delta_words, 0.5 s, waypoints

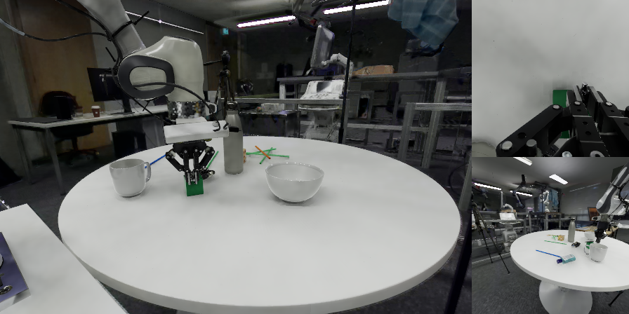R -124 240 611, -2 99 12, -96 1 -29, 12. Camera 304, -1 28 96, 100 2 0

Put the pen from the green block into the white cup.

R left 69 up 150 away 5 tipnear 36 cw 1 tipright 10 close 12
